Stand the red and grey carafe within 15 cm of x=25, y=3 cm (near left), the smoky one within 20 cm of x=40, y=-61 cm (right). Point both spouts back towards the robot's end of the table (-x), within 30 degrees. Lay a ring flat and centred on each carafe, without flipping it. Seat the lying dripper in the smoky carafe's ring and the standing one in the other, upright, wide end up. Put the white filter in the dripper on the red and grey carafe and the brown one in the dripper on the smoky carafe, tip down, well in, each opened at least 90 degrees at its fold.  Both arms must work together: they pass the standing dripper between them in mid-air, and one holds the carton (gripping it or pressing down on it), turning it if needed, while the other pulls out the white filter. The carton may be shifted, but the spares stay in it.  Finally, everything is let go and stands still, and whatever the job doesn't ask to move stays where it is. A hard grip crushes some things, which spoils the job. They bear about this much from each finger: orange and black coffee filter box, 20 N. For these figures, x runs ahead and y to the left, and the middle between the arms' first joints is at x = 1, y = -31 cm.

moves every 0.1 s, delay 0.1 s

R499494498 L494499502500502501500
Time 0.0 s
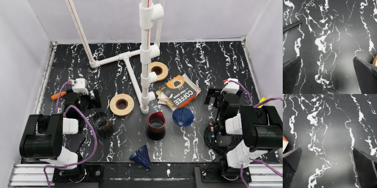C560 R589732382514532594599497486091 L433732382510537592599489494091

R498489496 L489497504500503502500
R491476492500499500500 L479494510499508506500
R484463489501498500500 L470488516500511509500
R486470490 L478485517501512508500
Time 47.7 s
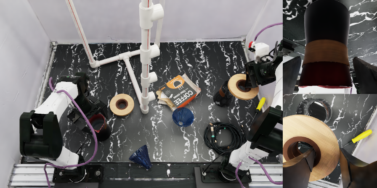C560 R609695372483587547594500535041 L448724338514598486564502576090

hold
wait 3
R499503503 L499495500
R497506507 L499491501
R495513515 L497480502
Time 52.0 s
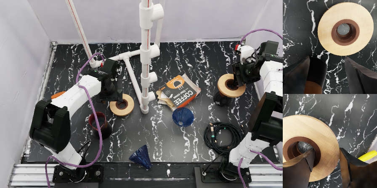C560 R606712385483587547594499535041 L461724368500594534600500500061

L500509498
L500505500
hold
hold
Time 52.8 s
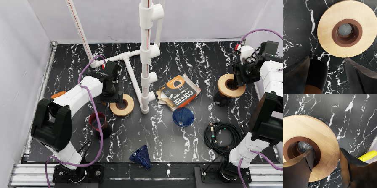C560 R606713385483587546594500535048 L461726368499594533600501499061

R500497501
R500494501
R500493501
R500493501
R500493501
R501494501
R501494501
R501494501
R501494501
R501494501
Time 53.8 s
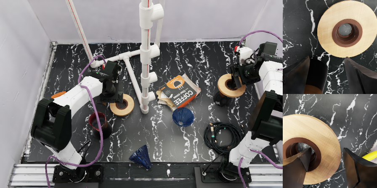C560 R605714384483588545594501535055 L461726368499594533600501499061

R500494502
R500496501
R500497500
R500498500
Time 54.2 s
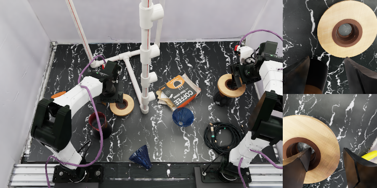C560 R606713385483587545594500535055 L461726368499594533600501499061

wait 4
L500502502
L500505505
L499513509
L500521513
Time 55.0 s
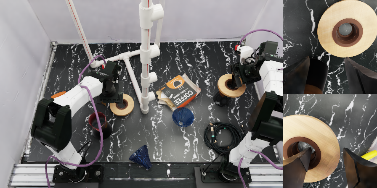C560 R606713385483587546594500535055 L461727368499595532600501499061

L500518513
L500519514
L500516515503499498500
L501516515503499498500
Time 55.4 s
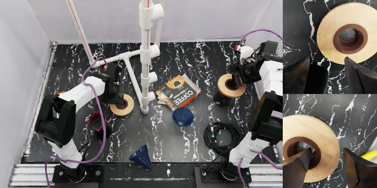C560 R606713385483587546594500535055 L461733369498595531600502499061

L501514513503499498500
L501512512503500498500
L501510512503500498500
L501510512503500498500
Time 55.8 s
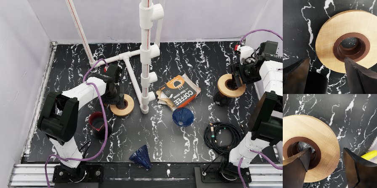C560 R606713385483587546594500535055 L461736371498595531600502500061

L500511511
L500509509
L500507508
L501506509
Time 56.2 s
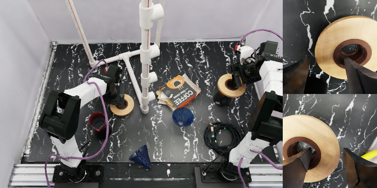C560 R606713385483587546594500535055 L461739372498595532600502500061

L501505508
L500505507
L500503506
L500502506
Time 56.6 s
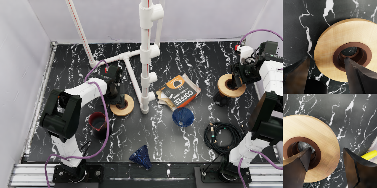C560 R606713385483587546594500535055 L461740373498595532600502500061

L500502505
L500502505
L500502504
L501502503
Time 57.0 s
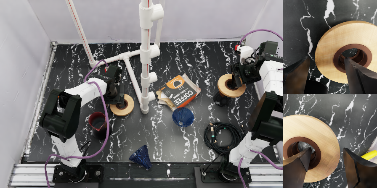C560 R606713385483587546594500535055 L461740373498594533600502500061

L501501502
hold
hold
hold
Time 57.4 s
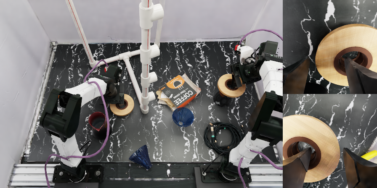C560 R606713385483587546594500535055 L461740374499594533600501500061

L500500499499500500464
L500500500499500500464
L500500500499500500474
L500500500500500500486
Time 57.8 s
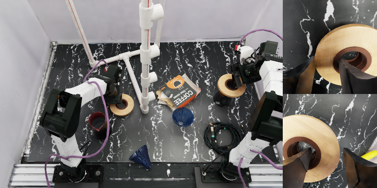C560 R606713385483587546594500535055 L461740374499594533600501500040

L500499500500500500486
L500500500500500501486
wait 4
R500496498 L500496500
R501492496 L501491500
R503482492 L500481500
R504472487 L500471500
R501461482 L500454502
R499455477 L498441503503501498490
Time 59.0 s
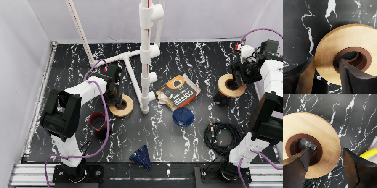C560 R606710384483587546594500534055 L461739373498595530600502500040

R488463473499497500500 L496433499504502497490
R478474471498496500500 L492430495505502497490
R473485472496496501500 L491436492505502497490
R465493472495495500500 L490443486503502497490
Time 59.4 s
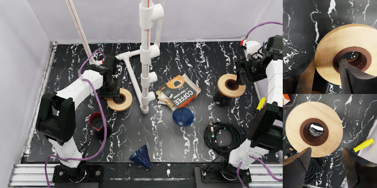C560 R604698379485586549594498534055 L460724374499595532600502499040

R460502471494496501500 L490448482503503497490
R457508468492497500500 L489448479502504497490
R470509474493499501500 L492456484503503497490
R472507475494500500508 L490459481504503497490
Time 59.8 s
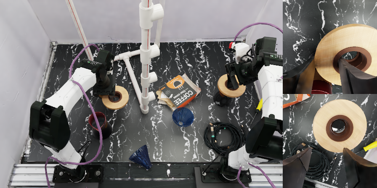C560 R589695372481587546591498542055 L456711369500595532600501496040

R472508475494501500508 L487464476504504497490
R465510471494500499506 L484464470503504497490
R471508477495500499500 L487469474503504498490
R472508476495500499506 L486476470502504498490
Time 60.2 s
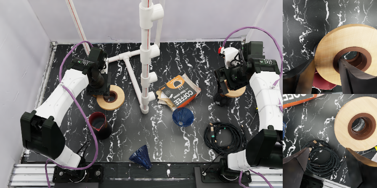C560 R578695366480587544589498545063 L452703364502594534600500494040

R473508476495501499506 L484483466500505499490
R468511471494500499505 L480485460500505499490
R473509476495500499500 L483487466500504499490
R475509476496501499507 L484489464500504499490
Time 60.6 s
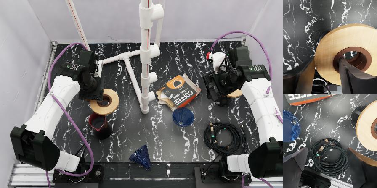C560 R568695360478588542588499548069 L447699355503594534600501491040

R476510475495502499507 L484492463499505499490
R470513471495501499505 L481496458499505499490
R476510477496500499500 L485495465499504499490
R477510477496501499507 L487495468500504499490
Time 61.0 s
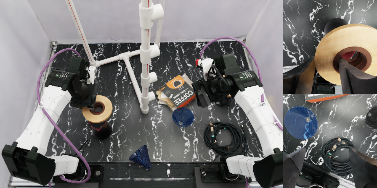C560 R558696352475588540586501552076 L441697346503594533599501488040

R477510477497502498507 L489496470500504499490
R472512473497501498505 L488499468499504499490
R477511477497500498500 L491499472499504499490
R479510479498502498507 L494498478500504499490
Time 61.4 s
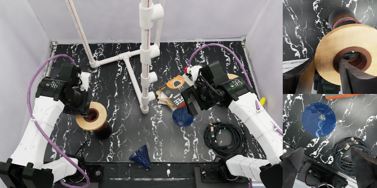C560 R548697344473589538583502556083 L437695338503594533599502486040

R479511480498503498507 L496500483500503499490
R474513475499502498505 L496501484499502498490
R479511480 L498501486
R480511482500502499500 L500500489
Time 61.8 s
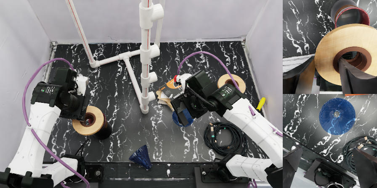C560 R539699336472589535581503558089 L435695335503595532599502484040

R478511483501502499500 L502501492
R472513478501501499500 L502501494
R477512483 L502501495
R478514484501503499500 L502501495
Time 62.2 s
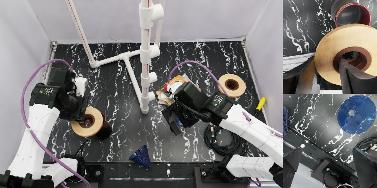C560 R531700328469589534578504562089 L435695334504595531599502483040

R478516485502503498500 L502500496
R472520479502502498500 L502500497
R477518484502501497500
R478520486502503498500
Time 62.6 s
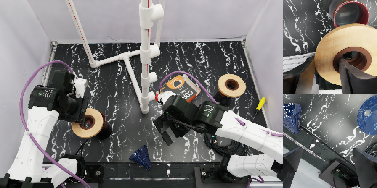C560 R523702320467589533576504565089 L435695333505595532599500483040

R478521486503503498500
R474524480503502498500
R479522484503502497500
R480524486504503498500
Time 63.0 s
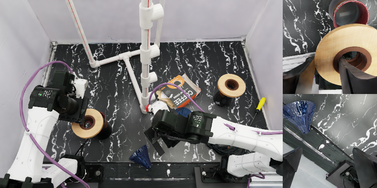C560 R515706312466588532574504567089 L435695333506595532599500483040

R480526487504504498500
R478529483505503498500
R481526486504502497500
R484525490505502498500
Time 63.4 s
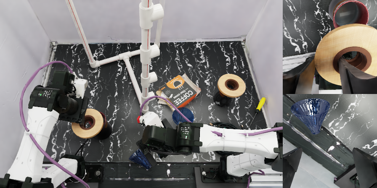C560 R510710306466588533574504567089 L435695333506595532599500483040

R488522495505503498500
R489522496505503498500
R491522496505502497500
R493521498505502497500
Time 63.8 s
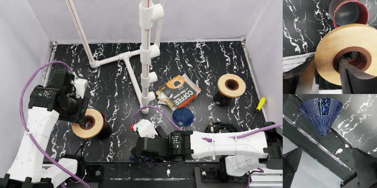C560 R504715302466588533574503568089 L435695333506595532599500483040

R496518501505503497500
R498516501504503497500
R499516502504502497500
R499517502504502497500
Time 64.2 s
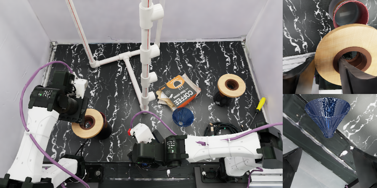C560 R502717300465588534574503567089 L435695333506595532599500483040

R499517501505501497500
R500517502505501496500
R502515504505502496500
R503513506504502496500
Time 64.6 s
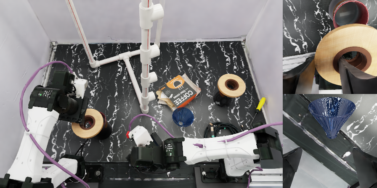C560 R501719298465587534573503568089 L435695333506595532599500483040

R504512507504502496500
R504511507504502496500
R504511507504502496500
R504510506504502496500
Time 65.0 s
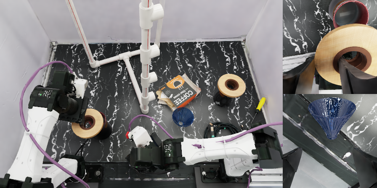C560 R501720299466587535574501567089 L435695333506595532599500483040

R504507504503501498500
R502503502
hold
R499498499
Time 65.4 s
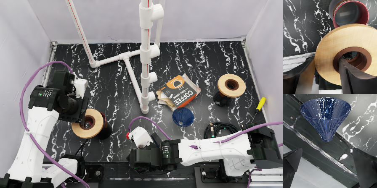C560 R502722300469587538575497566089 L435695333506595532599500483040

R499497499
R499497499
R500498499
R499498500
R500498500
R500498500
R500498500
R500498500
R500498500
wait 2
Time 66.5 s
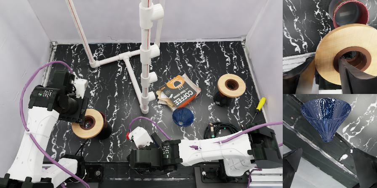C560 R502722300468587538575498566089 L435695333506595532599500483039

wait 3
R498504501 L501502504
R496507502 L502504508
R492515506499501499500 L505510516
R489524509 L507514523
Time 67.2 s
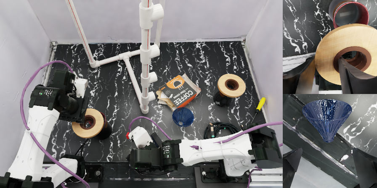C560 R501721300467586538575499566089 L436697334505595531599500483039

R488533512 L510518528
R489538513499500497500 L510517529
R491530509 L508512524503500500490
R490524507 L506512518504500500490
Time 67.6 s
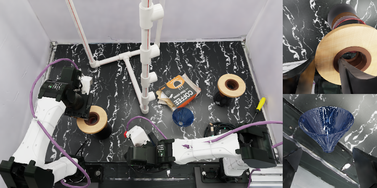C560 R498730304469587539577498564089 L438703341505596529599500483039

R490520506 L504512513504500500490
R492519506 L503512509
R496519505500498497500 L502510507
R498516503499498497500 L502508506
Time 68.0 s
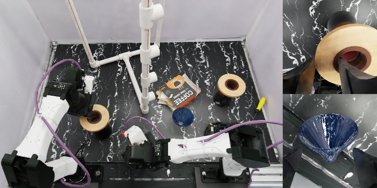C560 R496733305468586539576499565089 L439706344505595531599501483039

R499514502499498497500 L502509504
R500512502499499497500 L502507502
R502512502499499497500 L502506502
R503511501499499497500 L502506502
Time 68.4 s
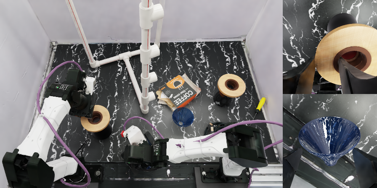C560 R495733306467586539576500565089 L439709344505595531599501483039

R503511501499499497500 L502505502
R503510501499499497500 L501504502
R502510501499499497500 L501502502
R502509501499499497500 L501501502
